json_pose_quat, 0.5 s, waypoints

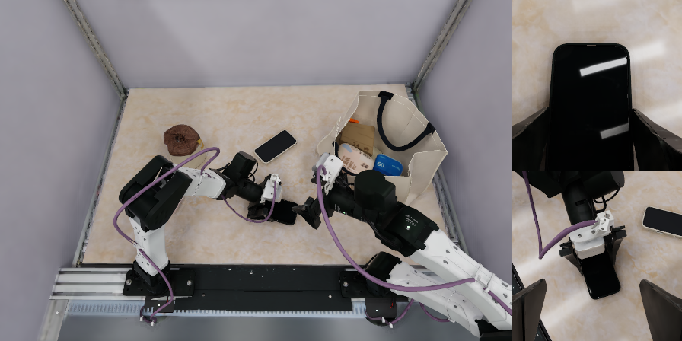R 172 -97 242, 53 78 -33, 83 -56 0, 86. L 227 -27 20, -22 -84 -49, -96 27 -3, 75. Camera -163 -5 955, 49 4 -87, 1 -100 -4
{"right": {"position": [0.172, -0.097, 0.242], "rotation": [0.273, -0.721, -0.383, -0.509], "gripper": 0.086}, "left": {"position": [0.227, -0.027, 0.020], "rotation": [0.391, 0.516, -0.693, 0.316], "gripper": 0.075}}

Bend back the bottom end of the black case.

{"right": {"position": [0.172, -0.091, 0.238], "rotation": [0.278, -0.717, -0.389, -0.507]}, "left": {"position": [0.220, -0.004, 0.080], "rotation": [0.399, 0.514, -0.695, 0.306], "gripper": 0.060}}
